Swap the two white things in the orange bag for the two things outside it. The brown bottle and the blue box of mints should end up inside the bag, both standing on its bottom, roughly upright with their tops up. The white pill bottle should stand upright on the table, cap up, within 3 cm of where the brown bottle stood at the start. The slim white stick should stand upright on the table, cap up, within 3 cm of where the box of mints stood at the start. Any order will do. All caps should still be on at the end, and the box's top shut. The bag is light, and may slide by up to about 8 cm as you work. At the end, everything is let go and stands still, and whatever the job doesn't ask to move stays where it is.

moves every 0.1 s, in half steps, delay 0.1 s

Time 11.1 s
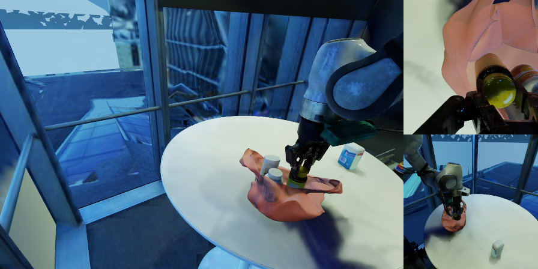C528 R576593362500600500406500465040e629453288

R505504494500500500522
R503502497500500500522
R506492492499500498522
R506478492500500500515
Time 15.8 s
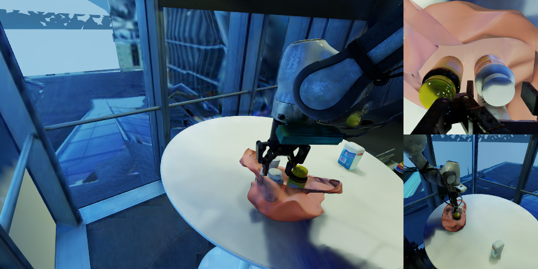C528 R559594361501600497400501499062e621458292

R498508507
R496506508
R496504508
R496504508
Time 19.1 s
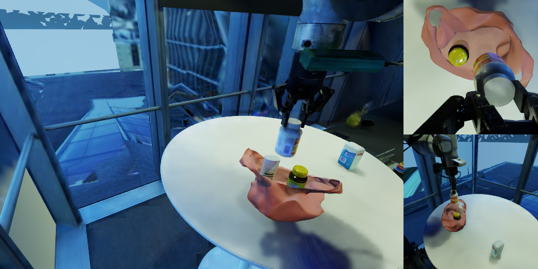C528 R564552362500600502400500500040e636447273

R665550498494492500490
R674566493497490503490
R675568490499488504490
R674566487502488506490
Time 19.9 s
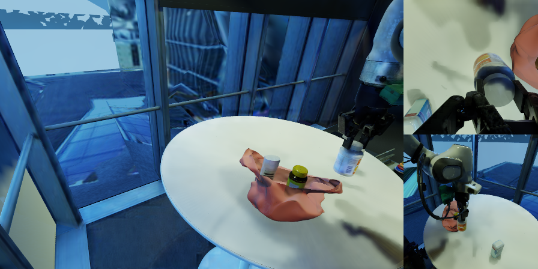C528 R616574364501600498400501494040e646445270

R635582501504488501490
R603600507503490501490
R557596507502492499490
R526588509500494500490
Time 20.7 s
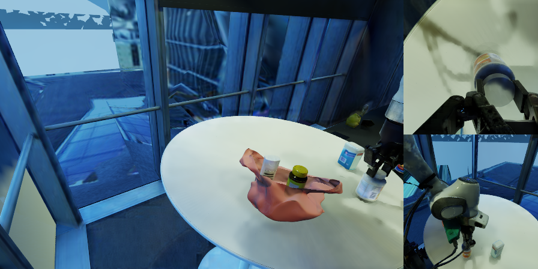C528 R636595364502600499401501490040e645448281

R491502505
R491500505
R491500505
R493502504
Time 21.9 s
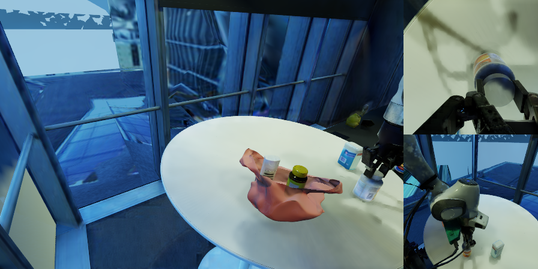C528 R635595364500600500401500489040e645448282

R499500498500500500529
R501500496500500500529
R501486491500500500529
R502472487500500500521
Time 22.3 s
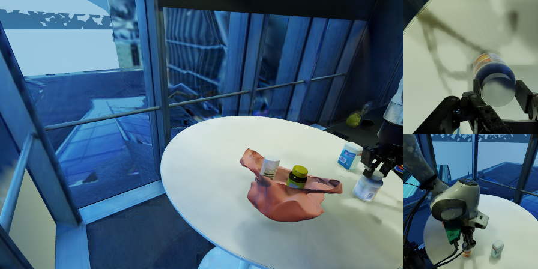C528 R635595364500600500401500489056e645448282

R506436498500500500512
R509402510
R525404559499496498500
R540418605499492498500
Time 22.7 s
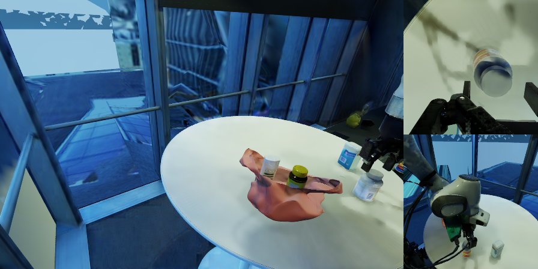C528 R635588367499600501401499488069e646447280

R556452644497488497500
R567486665494486495500
R563512667492486496500
R555526659492488496500
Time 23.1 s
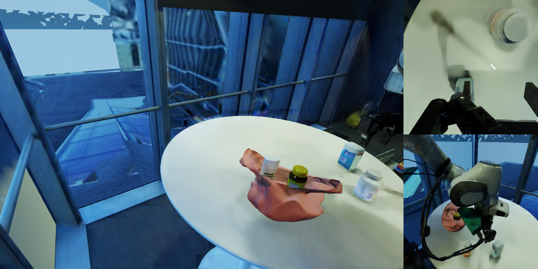C528 R642580385499600504401499483069e647449284

R539526622491490497500
R524518589492494496500
R510508551493496498500
R503498524494498500500
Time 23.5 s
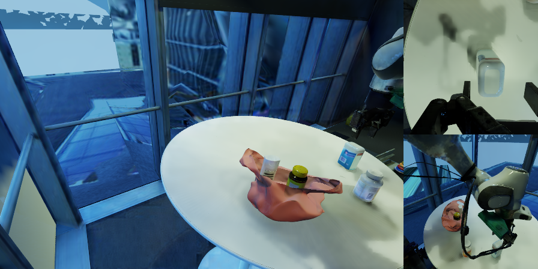C528 R648584404500600502402501478069e645456300

R501492508
R500490500
R501490497
R501492496
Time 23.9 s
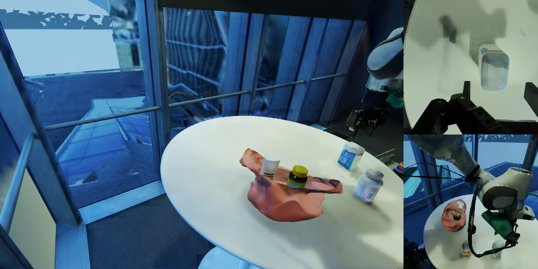C528 R648584405500600501402500478069e644457302

R501492497
R502494499
hold
hold
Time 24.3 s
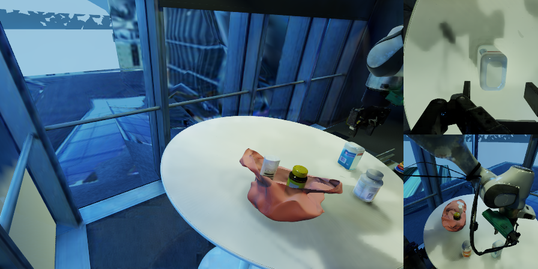C528 R648583405500600500402499478069e644458302

hold
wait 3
R496518501
R495532506
R495564504
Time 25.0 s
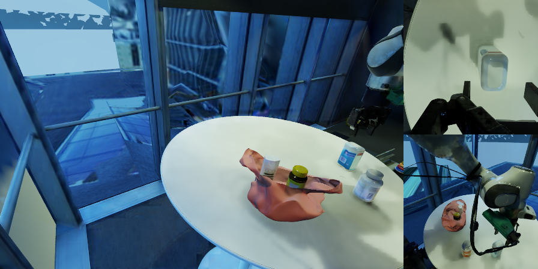C528 R648584405500600499402499478069e644458303

R495588504
R497584503
R496572499
R494542500
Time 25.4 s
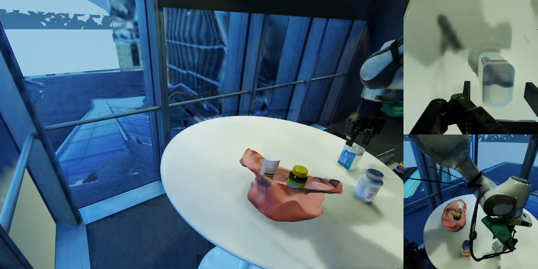C528 R648596404500600497402499478069e643462308

R492518502506500500500
R492502502506500500500
R492498502506500500500
R492498502506500500500
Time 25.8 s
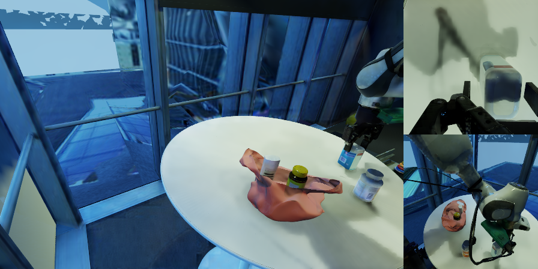C528 R648598404501600497402500478069e642463310

R492498502506500500500
R494498500
R496500495
R498498494
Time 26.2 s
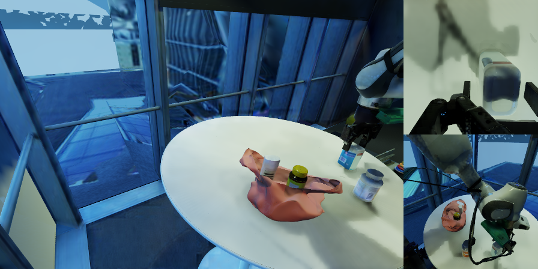C528 R647598405501600499403500477069e642463310

R500496494
R501494496
R501494497
R502496499
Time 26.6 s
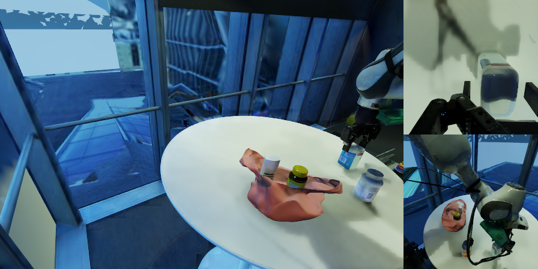C528 R647598404500600500402500478069e642463309

hold
hold
R504502499
hold
hold
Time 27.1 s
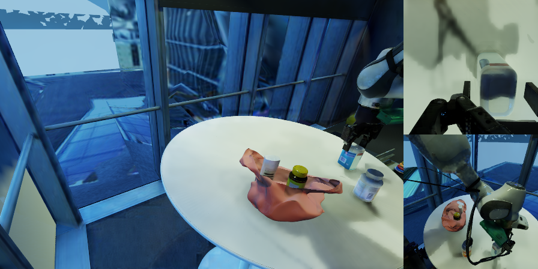C528 R647598404500600500402500478069e642462309

hold
hold
hold
R499500498500500500460
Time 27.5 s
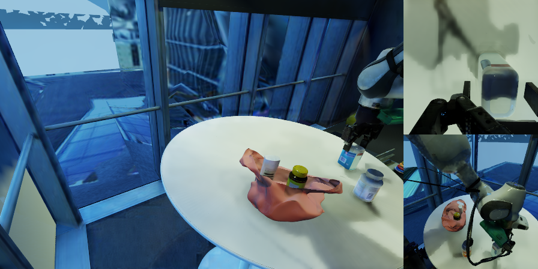C528 R647598404500600500402500478069e643462309

R501500496500500500460
R501502497500500500460
R499500498500500500460
R498486492500500500460
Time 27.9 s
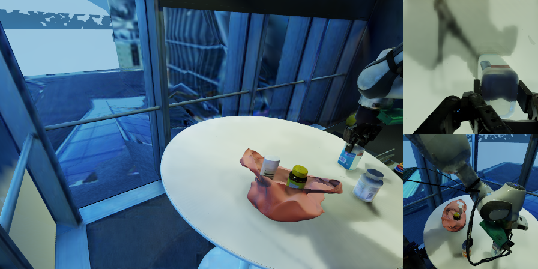C528 R647598404500600499402500478041e643462309

R493474485500500500460
R469446468500506500460
R445420452501510502460
R404404430501518502490
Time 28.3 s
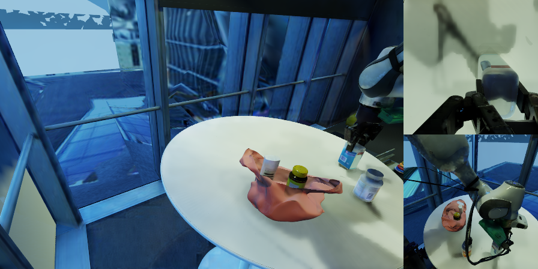C528 R645594402501600500402501480041e642460305

R374398414498526501490
R353406402498534501490
R345416396498538501490
R347426395498542501490
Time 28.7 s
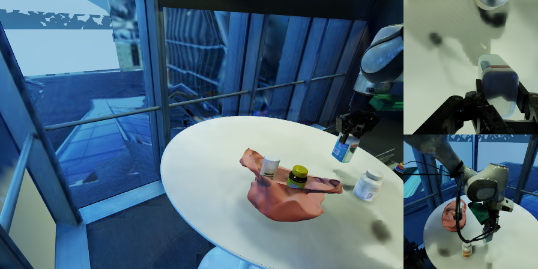C528 R628583394500600501400501493041e641453294

R352432396496546501490
R355434399496548501490
R358434402496548501490
R358434404497546499490
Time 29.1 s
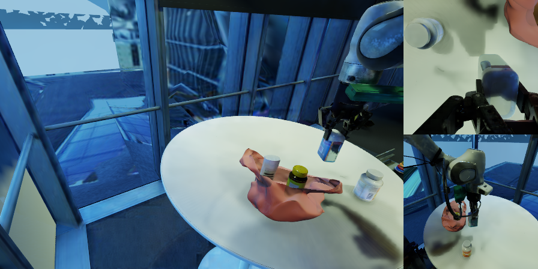C528 R601572378500600501402499519041e639448281

R357436407497546499490
R356440409497542499490
R353444413496540499490
R361460427496530499490
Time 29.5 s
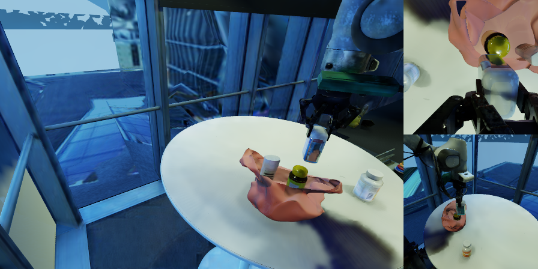C528 R581565366500600501407499537041e638447274

R370474441496524499490
R406498467496516499490
R436516491495510497490
R464520507493504498490
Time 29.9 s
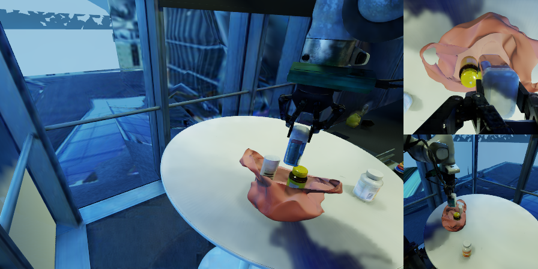C528 R564561356499600502412498548041e636447272

R479518513493502498490
R483510514
R485504511
R486500509
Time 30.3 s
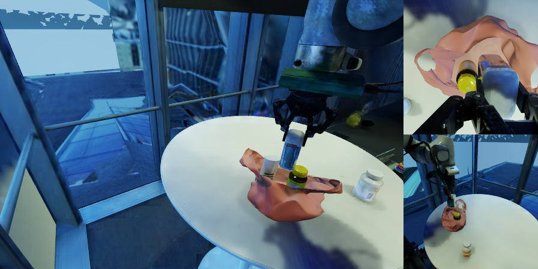C528 R562564356500600501413500549041e634448274

R486498509
R489500506
R492500502
R494502500
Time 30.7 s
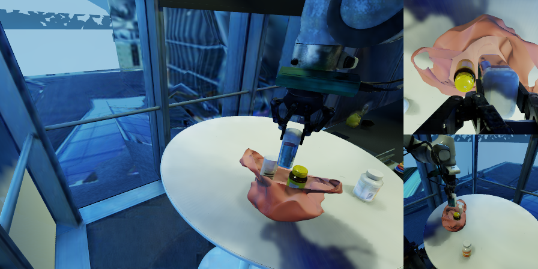C528 R561563358501600501413500549041e633448275

R494500495
R496500495
R500498494
R501498497
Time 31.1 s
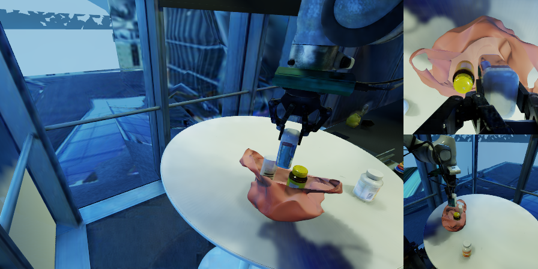C528 R560564358500600499413501549041e632448276

R503498497
R504498499
hold
hold
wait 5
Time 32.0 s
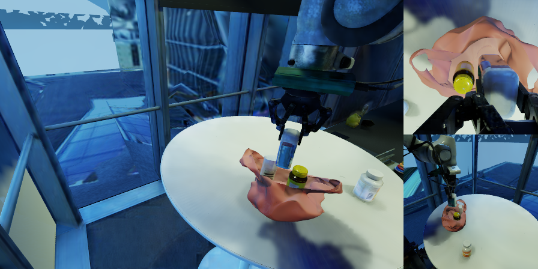C528 R560564358500600499413501549041e632448276

hold
hold
hold
R503502497
hold
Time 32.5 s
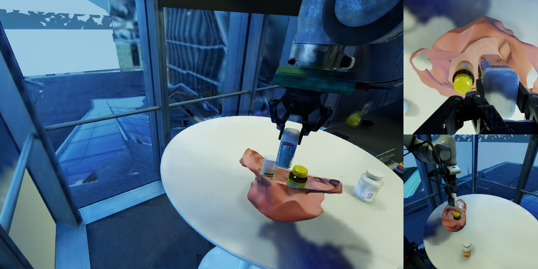C528 R560563358500600499413501549041e632448276

hold
hold
hold
hold
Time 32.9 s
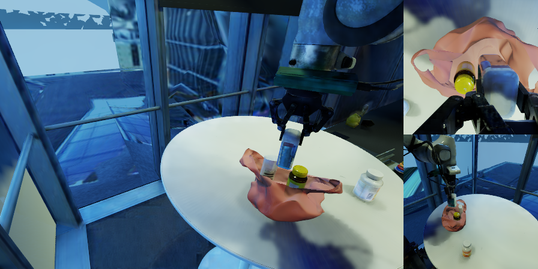C528 R560563357500600499413501549041e632448276

hold
R494514506
R489528512
R490568509
R490608509
R490648507
R490672507
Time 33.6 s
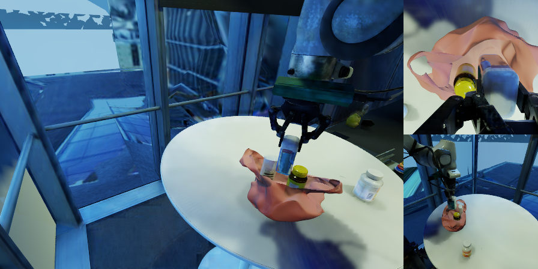C528 R561571357501600499413501549041e630450278

R488654508
R485626507
R485588505
R486558502
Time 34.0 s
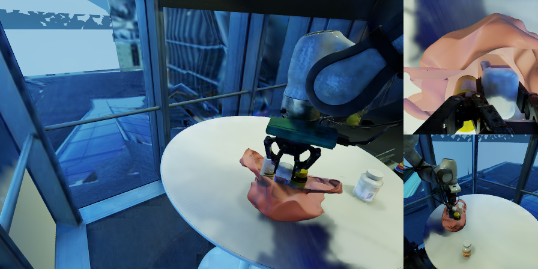C528 R562593357501600498413502550041e623455287

R486534502
R486520502
R486512502
R486512502
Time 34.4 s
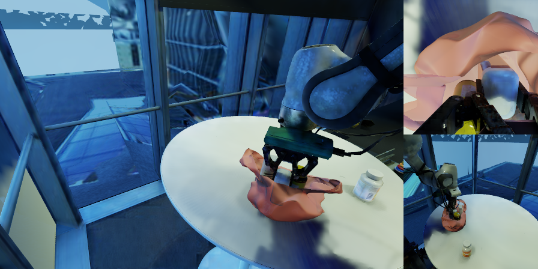C528 R562596357501600498413502550041e621456289

R486512502
R488512502
R492510501
R494506502
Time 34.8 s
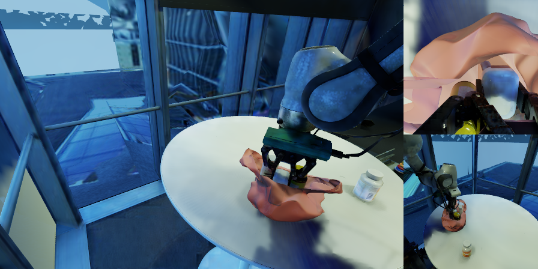C528 R561597357500600499413501549041e621456289

hold
hold
R499498503
R499498503
R499498503
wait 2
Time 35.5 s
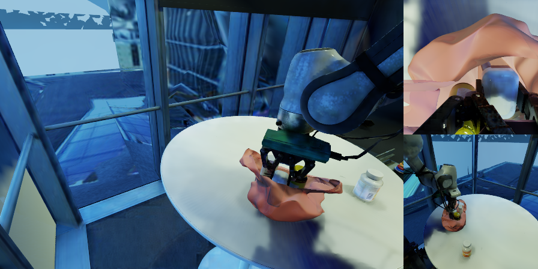C528 R560598357500600499413500549041e620457290

hold
R504500499500500500520
R505500496500500500520
R508488493500500500520
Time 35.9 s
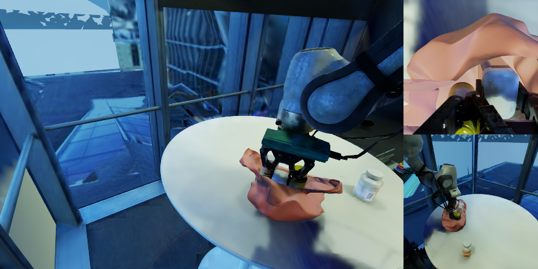C528 R560598357500600499413500549048e621457290

R511478488500500500513
R512444490
R512414490
R510392512499482498500
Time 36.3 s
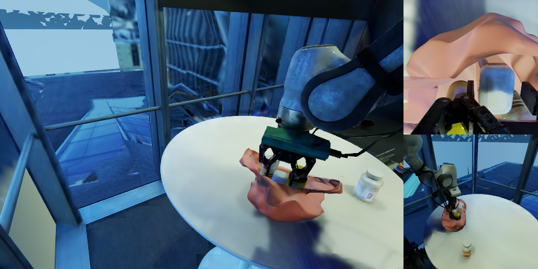C528 R559594358499600500413499549061e622456288

R507384536499464496500
R502410566499440496500
R499444590497426497500
R502478579496438495500
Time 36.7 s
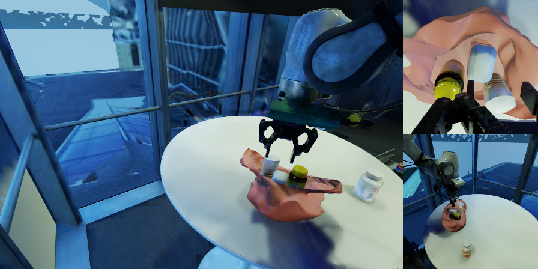C528 R558578365498600502404498527061e625453286

R503500562496454495500
R501512535494474495500
R500512515494484495500
R503508503494492495500
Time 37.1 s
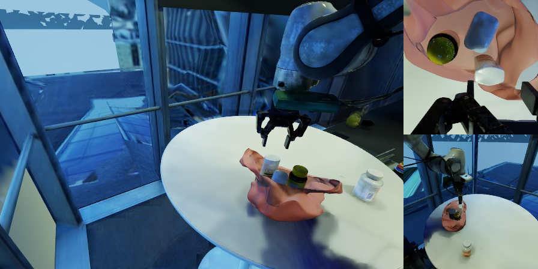C528 R558577373499600502401498510061e624455289

R506504500497494497500
R508502499497496497500
R510500499
R508500499
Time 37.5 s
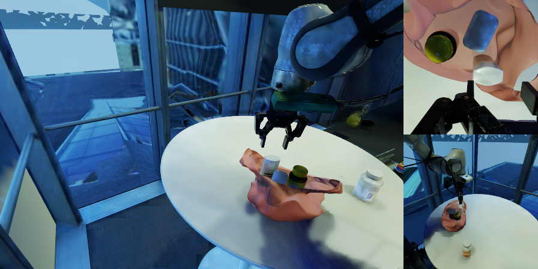C528 R557578373499600501400499508061e624456290

R506500500
hold
hold
hold
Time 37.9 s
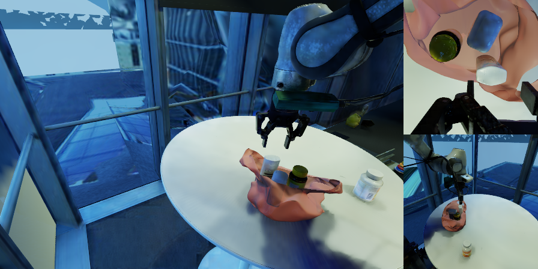C528 R558578373500600500400500507061e624456291

hold
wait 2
R497510505500502500511
R496520508500502500511
R497546505500504500508
